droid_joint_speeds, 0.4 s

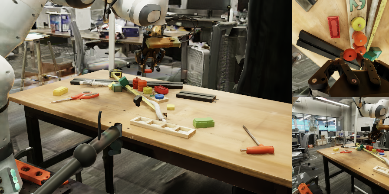R joints -13 38 14 -80 7 123 -65, 757 17 97, 13 23 -97, -86 52 1, 36. Camera -446 -809 437, 78 54 -30, 57 -82 0

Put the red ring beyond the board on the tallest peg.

[-0.01, -0.04, 0.07, -0.09, 0.02, -0.01, -0.17, 0.85]
